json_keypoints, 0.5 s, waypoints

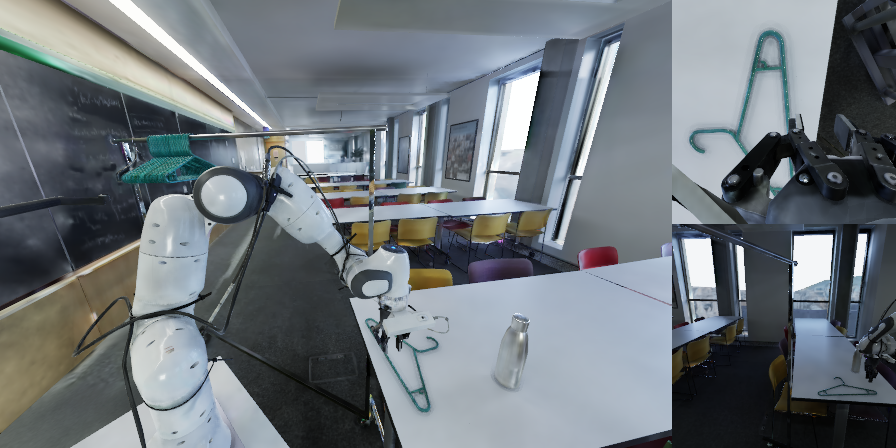R -250 -493 149, -3 -2 -100, 59 81 -3, 40. Camera -514 35 732, 65 -70 -28, -74 -67 -3
{"arm": {"points": [-246.9, -490.5, 269.1, -267.6, -517.2, 150.1, -232.3, -468.6, 148.2]}}

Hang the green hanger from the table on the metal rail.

{"arm": {"points": [-284.3, -519.3, 212.0, -300.0, -544.5, 92.0, -268.7, -493.5, 92.1]}}
